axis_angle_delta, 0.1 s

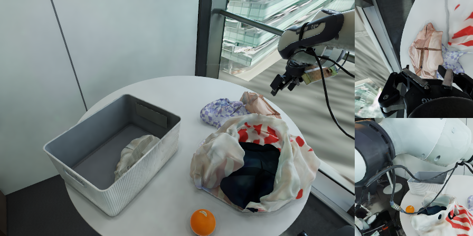R 691 -346 162, 22 2 -97, -8 100 0, 88. Camera 77 340 706, 72 -27 -64, -35 -94 0

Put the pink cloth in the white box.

position: 1.2 -0.6 0.1; rotation: -0.03 -0.94 0.33 0.8; gripper: 8.7
